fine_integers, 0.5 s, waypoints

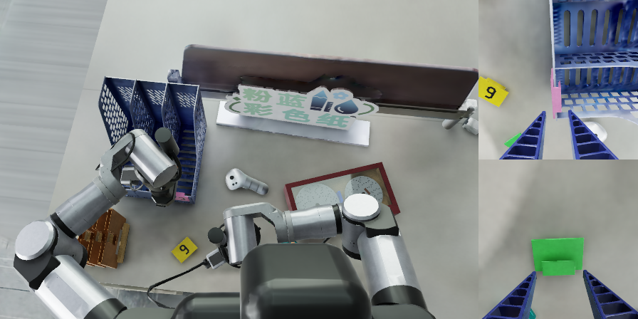R 238 32 34, 1 0 -100, 87 49 1, 55. L 373 226 135, 1 -1 -100, 99 -14 1, 28. Camera 71 49 1255, 33 0 -94, -2 -100 0
23770,3249,3435,15850,27072,70,5479,37304,22576,13511,23579,20580,53,2784

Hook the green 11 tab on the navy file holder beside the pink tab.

23685,3201,2028,15818,27085,22,5586,37314,22589,13518,23581,20581,68,2866
